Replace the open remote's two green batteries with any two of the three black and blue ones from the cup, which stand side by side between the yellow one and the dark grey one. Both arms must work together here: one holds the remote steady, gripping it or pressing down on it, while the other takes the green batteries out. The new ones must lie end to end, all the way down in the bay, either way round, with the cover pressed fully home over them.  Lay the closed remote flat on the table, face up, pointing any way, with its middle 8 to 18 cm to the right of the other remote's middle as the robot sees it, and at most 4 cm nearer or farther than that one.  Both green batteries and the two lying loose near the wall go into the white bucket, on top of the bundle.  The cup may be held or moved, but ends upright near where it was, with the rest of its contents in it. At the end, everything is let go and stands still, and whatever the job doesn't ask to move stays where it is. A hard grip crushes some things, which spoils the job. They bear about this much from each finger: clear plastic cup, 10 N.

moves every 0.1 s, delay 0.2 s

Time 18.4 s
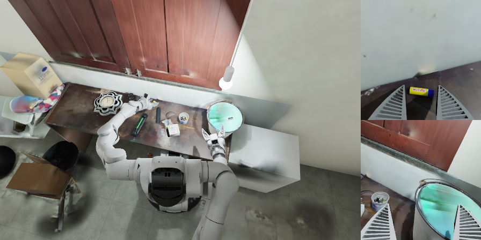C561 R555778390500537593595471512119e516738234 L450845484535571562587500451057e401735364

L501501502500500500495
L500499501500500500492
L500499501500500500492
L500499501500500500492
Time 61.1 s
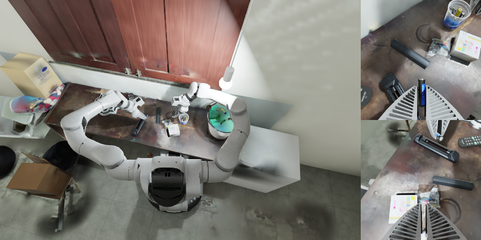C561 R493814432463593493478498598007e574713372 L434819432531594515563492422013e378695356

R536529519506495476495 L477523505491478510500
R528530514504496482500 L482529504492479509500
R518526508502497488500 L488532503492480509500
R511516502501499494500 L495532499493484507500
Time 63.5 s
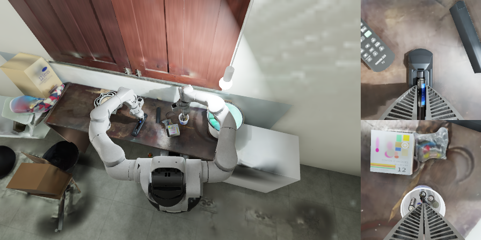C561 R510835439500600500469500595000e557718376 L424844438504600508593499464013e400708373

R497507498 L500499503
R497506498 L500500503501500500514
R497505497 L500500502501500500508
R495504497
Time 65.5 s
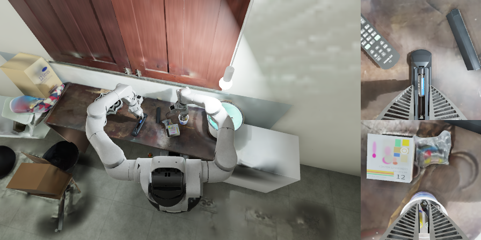C561 R507839437501600500468500595015e554720376 L423835439503600508593500463026e400700373

R496498500499500501495 L499502497
R496498499499500501495 L498502498
R495499498500500501495
R495494498500500501509
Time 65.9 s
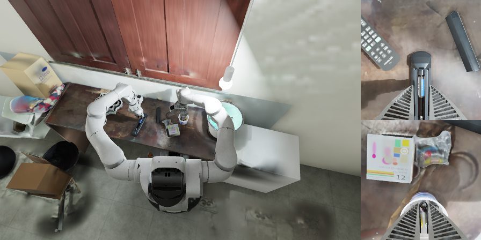C561 R507839438501600500468500595013e554720376 L423835439504600508593500463026e400699373

R499488501
R500477502
R501469502
R501462503
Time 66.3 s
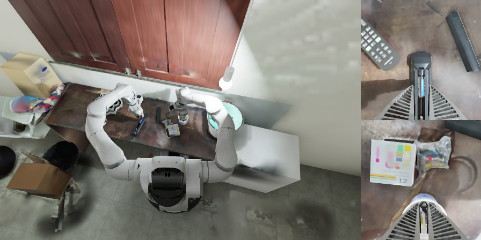C561 R505835436500600500468500595013e555717376 L423835439504600508593500463026e400699373

R501459503
R501465504 Le504494502
R501472504 Le504493502
R501485502 L502496505
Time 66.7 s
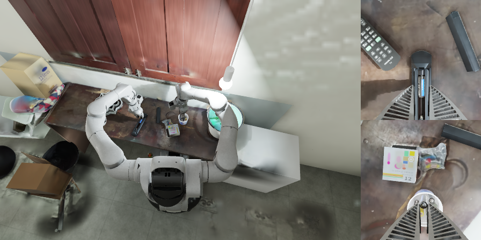C561 R505823436500600500468500595013e558709377 L423835438504600508593499463026e400699373

R500493502
R500498501 L498502497
R500498501 L498502497
R500498501
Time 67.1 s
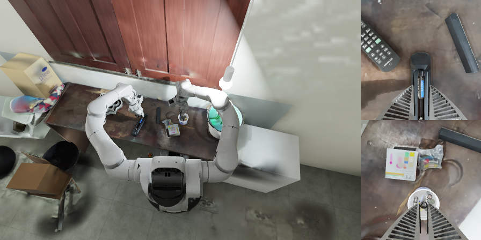C561 R505818437500600500468500595013e559706378 L424835439504600508593499463026e401698374

R500498501
hold
hold
hold
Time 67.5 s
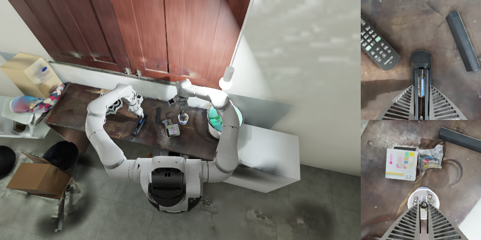C561 R505818437500600500468500595013e559706377 L423835439504600508593499463026e401697374

hold
R493497496498501505506 L500491500501504499500
R485493493497502511500 L500482501503509497500
R477490488496504518500 L500468501505516495500
R472489484495505523500 L501460500505520493500
R471489482494505525500 L508460497506522492500
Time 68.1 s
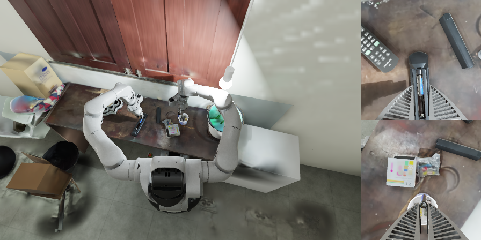C561 R499814435485599498472498596013e565706376 L424829438509599510587497451026e396693370

R471489481494506525500 L513464494507523492500
R471490481494506525500 L520471489507523492500
R471490481494505525500 L523475487507523491500
R469493481494505525500 L526478484506524491500
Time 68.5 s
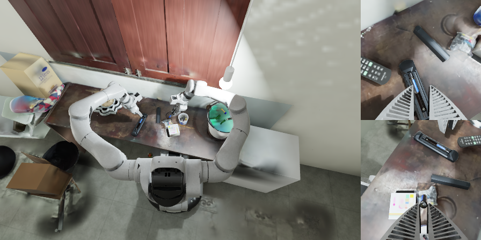C561 R487808430455589494479496598013e577711371 L428817435521597513569494428026e386685363

R467495481493506525500e517541478 L527480483506524492500
R465507482493506523500e506549479 L528480483507523492500e483505481
R463523482493505522500 L527481482506523491500e485507482
R469529485495503517500 L527489479505523492500
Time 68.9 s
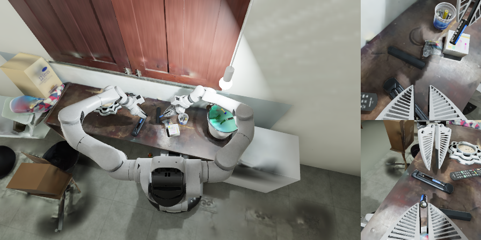C561 R472802425426567494488497599013e584723364 L438809429537592511540495409026e379683355

R474527489496502511500 L527492480505523493500
R485515494498501505500 L522504487503514495500
R494506495 L515515495501506498500
R498501498 L506514498
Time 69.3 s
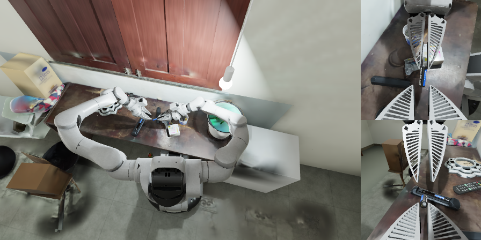C561 R461811422414551494493501600012e580738360 L451803421550586504508500400026e376686352

R499501498 L501507498
R499501498 L498503500
R499501498 L498502500
L498502500
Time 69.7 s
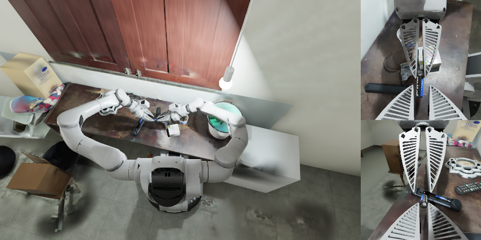C561 R461811421414550494493501600012e579739360 L453807421551586503507500400026e377687353

L498502500
L498502500
hold
hold
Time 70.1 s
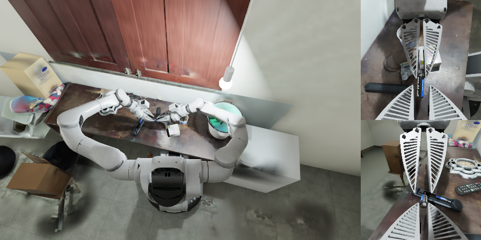C561 R460811421414550494493500600012e579739359 L453807421550586503507500400026e377687353

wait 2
L504505501501502500500
L509510503502504501500
L510511501502503500500
L509511500
L505507499500500500495
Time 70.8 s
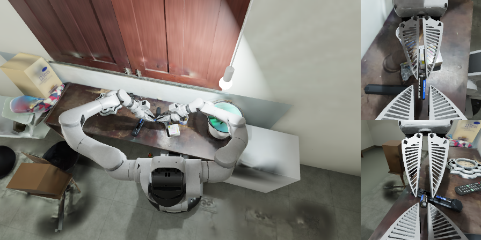C561 R460811421414550494493500600012e579739359 L455810422550587504503502400026e378688355

L503503499500500500495
L501500500500500500490
L501500499499500500490
L501500499499500500492
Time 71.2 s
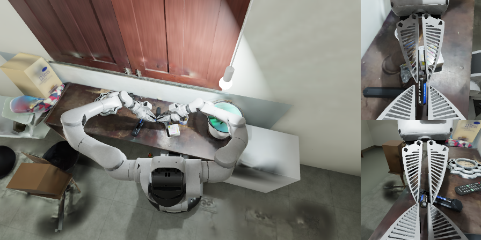C561 R460811421414550494493500600012e579739359 L456812422550587504503503400017e379689356

L500499500500500500494
L500499500500500500495
L500499500500500500495
L500500500500500500505
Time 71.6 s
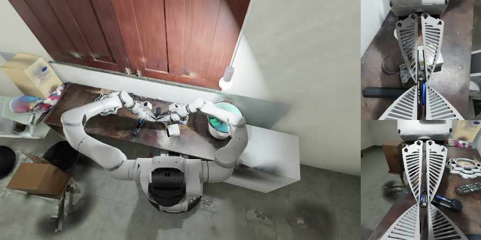C561 R460811421414550494493500600012e579739359 L456812421550587503503502400013e379689356

hold
hold
hold
R500500500500500501514
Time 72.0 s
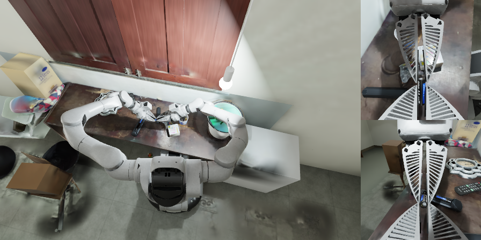C561 R460811421414550494493500600012e579739359 L456812421550587503503502400013e379689356

R500500500500500501511
R500500501500500500506
hold
hold
hold
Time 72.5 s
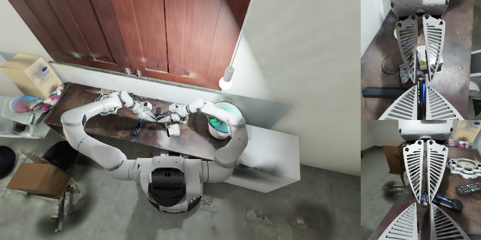C561 R460811421413550494493500600022e580739359 L456812421550587503503502400013e379689355

R506496504500502500500 L491498500500499500500
R512493507500504500500 L481496500500498500500
R492506521500514501495 L472502502499489501500
R468520532500523501495 L469507505498480502500
R453532528499526501492 L467512505497475503500
R448534526499527501492 L467513506497475503500
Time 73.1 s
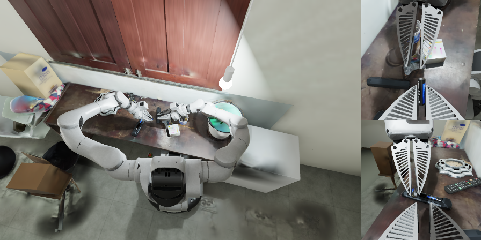C561 R459812429413549507508499600019e580740358 L448812422548587508514501401013e376689352

R446536525499527502494e453542486 L466513505497475503500
R445538524498527502500e437545481 L467513505497475503500
R454547515497519501495 L467514505497475503500
R459548508498511501495 L467515504497475503500
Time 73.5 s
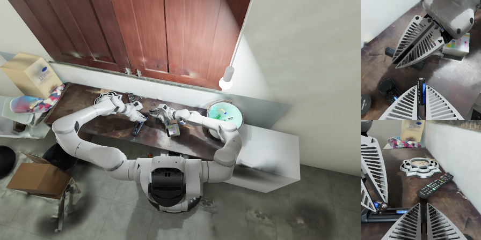C561 R438824448424546546551499586008e563753354 L433817426538590522552499415013e372690346

R474533508500506501500 L469517503497475503500
R482523502 L471519503497475504500
R492515499 L480528501497476504500
R497511497 L489535499497477503500
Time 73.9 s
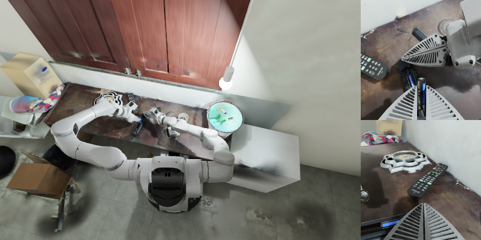C561 R428839452429547553560500580000e542761349 L421823429525592530579499439013e371692345

R499506496 L498533498497482502500
R499503497 L503527499498487501500e507519511
R500503497 L504515501500494501500e503514505
R500503497 L501511495
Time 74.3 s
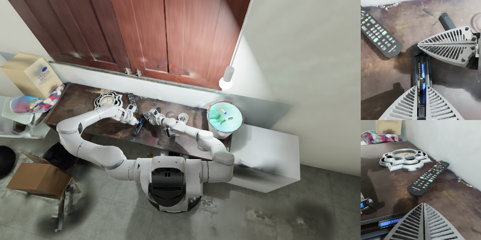C561 R427841452429546553560500580000e537762347 L419834429513594533593500462013e373697349

R500503497 L501503498
R500503497 L502500501
R500502498 L502500502
R500502498
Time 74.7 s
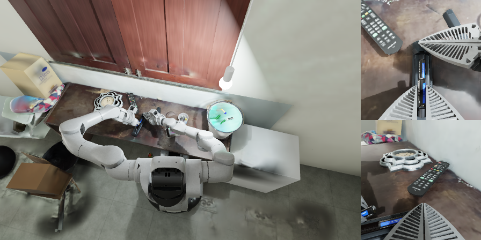C561 R427841451429546553560500580000e537762347 L419837428512594532593501464013e374699350

R500502498
R500502498
R501502498
R501502499
R501502499
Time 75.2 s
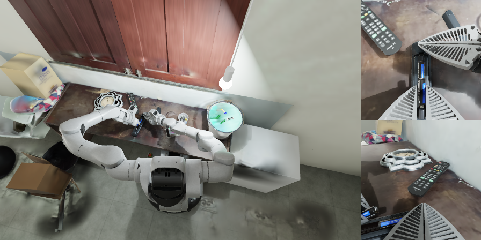C561 R427841451429546553560500580000e537762347 L419837428512594532593500464013e374699350

R501502500
R501502500
hold
hold
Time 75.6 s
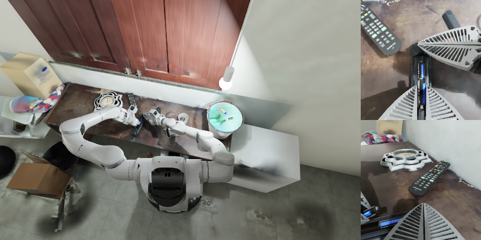C561 R427841451429546553560500580000e537762347 L419837428512594532593500464013e374699350

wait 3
L500508499500499500490
L500516498500498500490
L500518496
L499516495
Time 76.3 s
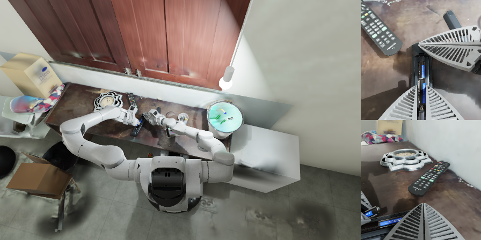C561 R427841451429546553560500580000e537762347 L419839429512594533594501465013e374700351

L498509494
L497504492499500500490
L497502491
L497502490498500501490
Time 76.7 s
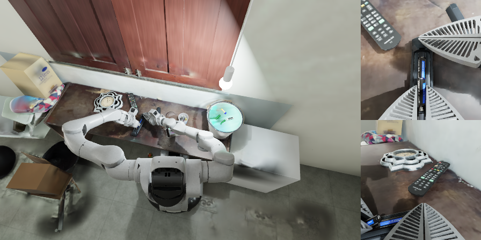C561 R427841451429546553560500580000e537762347 L419843427512594533594500466013e375702352

L498503493493500502490
L499504495489501504490
L500503499487501505490
L501503499486501505490
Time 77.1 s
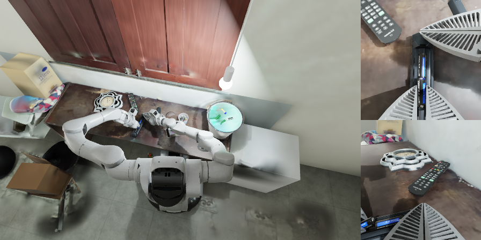C561 R427842451429547553560501580000e537762347 L418844425509596525594500467013e378702355

L501504499487502505490
L501505499488502505490
L501505500492501503490
L501505501496501502490
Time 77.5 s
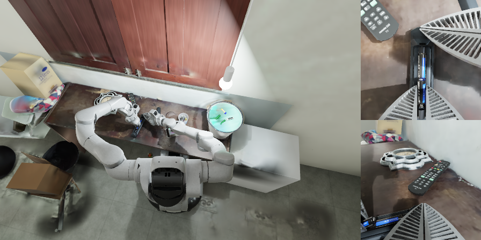C561 R427842451429547553560501580000e537762347 L418844425503600507594500466012e389701366

L500500500500500500490
L500500500
L498499495
L498499495
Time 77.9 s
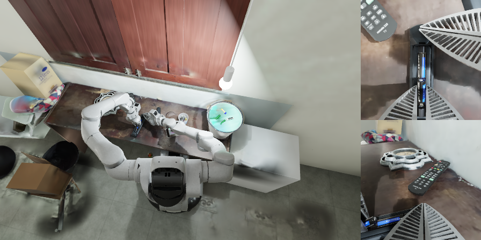C561 R428842451429547553560500580000e537762347 L418844425502600505594500467012e393701369

L499500496e499499499
hold
L499500498
L499500498
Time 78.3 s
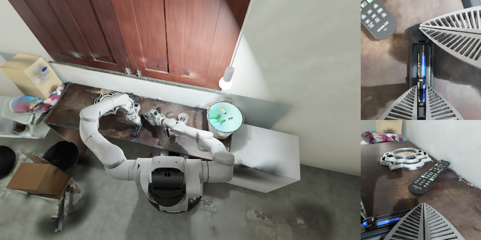C561 R427842451429547553560501580000e537762347 L418844425502600506594500467012e392701368

L499500498
R498496498 L499500498
R496491497
R495495497
R495501497
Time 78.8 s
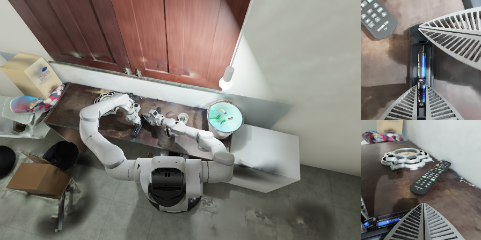C561 R427841450429547552559500580000e538762347 L418844424502600505594500466012e392701368

R497505497
R499506497
R500505497
R500504497
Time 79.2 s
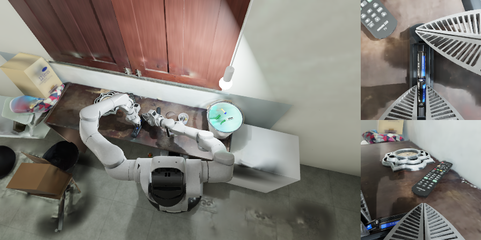C561 R425841449429547553560500580000e538762347 L418844424502600505594500466012e392701368

R500504496 L499500498
R500504496 L499500496
R500504497 L498500495
R501503498 L498500496
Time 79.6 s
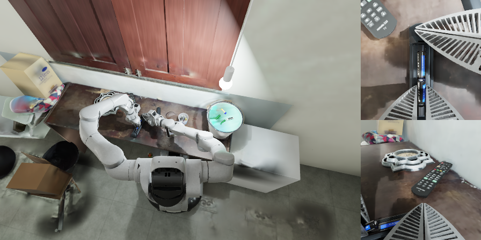C561 R425841449429546553560500580000e537762347 L418844423502600505594500466012e391701368

R501502498 L499500498
hold
hold
L501500502
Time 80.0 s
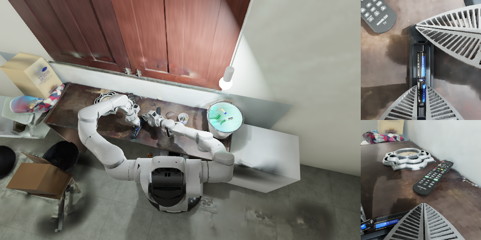C561 R425842449429546553560500580000e537763347 L417844422502600505594500466012e390700367

L501500502
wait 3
R500494500
R500488500
R496489493501496503500
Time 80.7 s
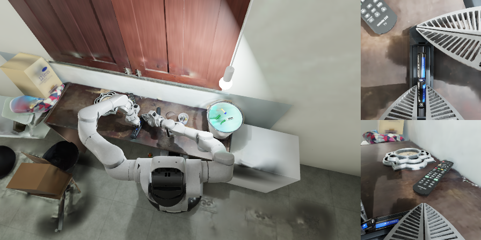C561 R425842448429547553560500580000e538763347 L417844422502600505594500466012e390700367

R492491487503493505500
R492496484504492506500
R492500482504493506500
R494503490502496503500
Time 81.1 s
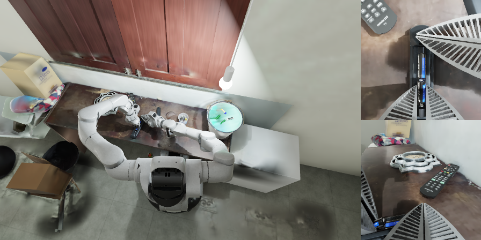C561 R424840443423542548553501585000e540763346 L417844422502600505594500466012e390700367

R495505495
R497504499
R499505498e486502492
R499505498
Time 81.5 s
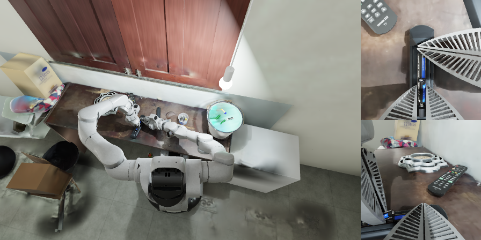C561 R423842441420539546550500586000e537765343 L417844422502600505594500466012e390700367

R500505497
R500504497
R501504497
R501504497
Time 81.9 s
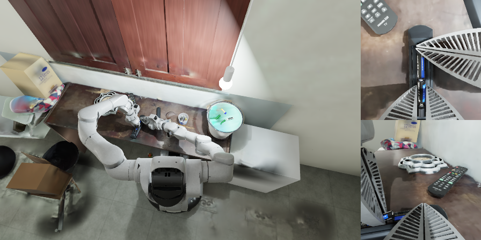C561 R422842441420538546550500586000e534765342 L417844422502600505594500466012e390700367

R501504497
R501504497
R500504498
R500504498
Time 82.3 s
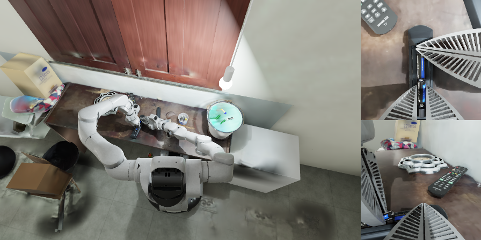C561 R422842441420538546550500586000e534765342 L417844422502600505594500466012e390700367

R501504498
R501504498
R501504497
R501504497
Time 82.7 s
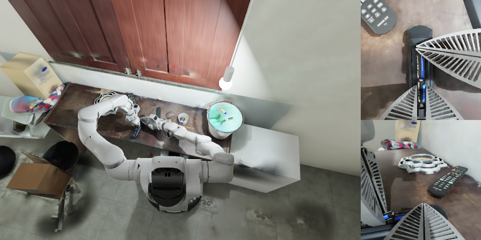C561 R422842441420538546550500586000e534765342 L417844422502600505594500466012e390700367

R501504498
R501504498
R501504498
R501504498 L499500497499499500490
R501504498 L498501495498498501490
R501504498 L498501493
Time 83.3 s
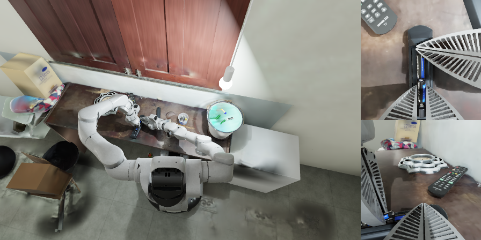C561 R422842441420538546550500586000e534765342 L417844422502600505594500467012e390700367

R501504498 L498501492498499501490
R501504498 L498501493
R501504498 L498501495
R501504498 L498501496
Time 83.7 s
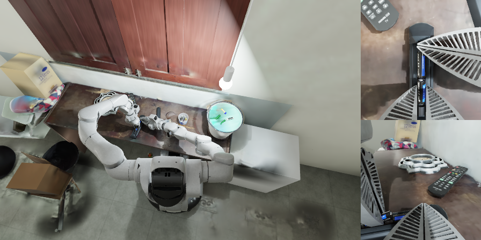C561 R422842441420538546550500586000e534765342 L417844421501600504595500469012e391701367

R501504498 L499501496
R501504498 L499501496
R501504498 L498501496
R501504498 L499501496
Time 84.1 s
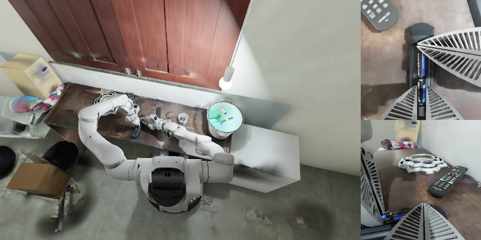C561 R422842441420538546550500586000e534765342 L417844421501600504595500469012e391701367

R501504498 L499501497
R501504498 L499501498
R501504498 L499500498
R501504498
R501504498
R501504498
R501504498
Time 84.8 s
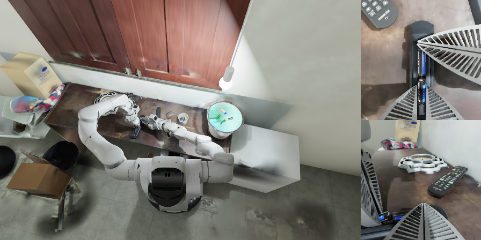C561 R422842441420538546550500586000e534765342 L416844420501600503595500469012e393701369

R501504498 L500501500496500501490
R501504498 L500502500491500503490
R501504498 L501503501489500504490
R501504499 L501503501490500504490
R502504499 L502503502494501502490
R502504499 L502502502e524501509
